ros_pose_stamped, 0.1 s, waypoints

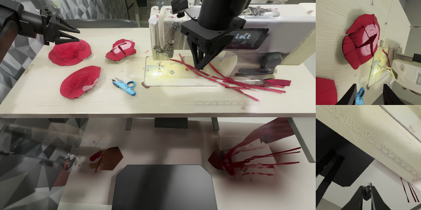R 454 -70 188, -4 0 -100, 59 -80 -3, 9. L 681 334 125, 29 -80 -53, 18 -50 85, 30. Base. Camera 219 27 399, 50 1 -86, 0 -100 -1
right_pose: {position: {x: 0.4537, y: -0.0701, z: 0.1885}, orientation: {x: -0.950, y: -0.313, z: 0.020, w: 0.008}}
right_gripper: {position: 0.0094}
left_pose: {position: {x: 0.6811, y: 0.3341, z: 0.1245}, orientation: {x: 0.862, y: 0.152, z: 0.084, w: 0.477}}
left_gripper: {position: 0.0295}
base: {forward: 0.0000, left: 0.0000, turn_left: 0.000}

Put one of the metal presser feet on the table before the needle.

right_pose: {position: {x: 0.4507, y: -0.0431, z: 0.1536}, orientation: {x: -0.930, y: -0.367, z: 0.017, w: 0.010}}
right_gripper: {position: 0.0024}
left_pose: {position: {x: 0.6812, y: 0.3338, z: 0.1244}, orientation: {x: 0.863, y: 0.153, z: 0.084, w: 0.475}}
left_gripper: {position: 0.0296}
